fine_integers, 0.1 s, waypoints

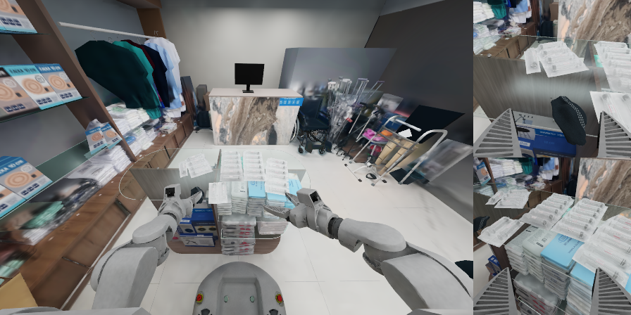R 397 -157 110, 71 41 -58, 50 -87 0, 119. L 446 263 85, 81 12 -57, 14 -99 0, 119. Base. Camera 56 24 632, 78 0 -62, 0 -100 1
39728,-15659,11000,-25093,-6710,-13035,11876,44643,26312,8501,-27210,-1946,-14187,11927,0,0,0

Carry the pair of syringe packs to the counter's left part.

39844,-15708,11022,-25101,-6711,-13044,11861,44689,26361,8451,-27230,-1855,-14177,11916,1701,-986,-96
